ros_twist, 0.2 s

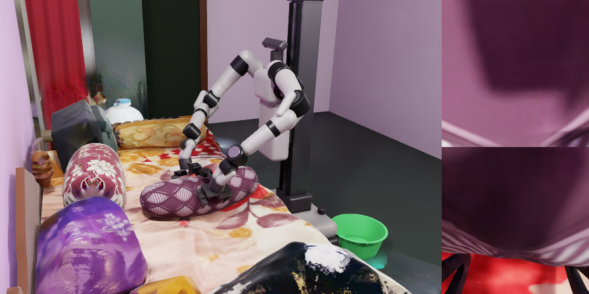R 437 127 35, -8 39 -92, 99 17 -1, 89. L 409 307 46, 8 -37 -92, -98 -19 -1, 89. Camera 897 1687 819, -33 -88 -34, -93 36 0

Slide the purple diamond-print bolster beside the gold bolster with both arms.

right_twist: {linear: {x: 0.001, y: -0.064, z: 0.000}, angular: {x: -0.01, y: 0.01, z: -0.05}}
right_gripper: {position: 0.089}
left_twist: {linear: {x: 0.001, y: -0.063, z: 0.002}, angular: {x: 0.00, y: 0.00, z: 0.00}}
left_gripper: {position: 0.089}
